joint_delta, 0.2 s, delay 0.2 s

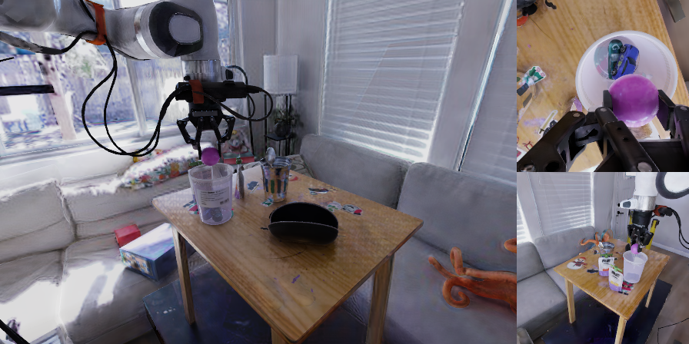R joints 0 -11 10 -111 1 100 -50, 491 85 185, 0 0 -100, -86 51 0, 45. Camera 133 -456 400, 64 66 -39, 71 -71 -2

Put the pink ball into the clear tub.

R503495495494499504503501
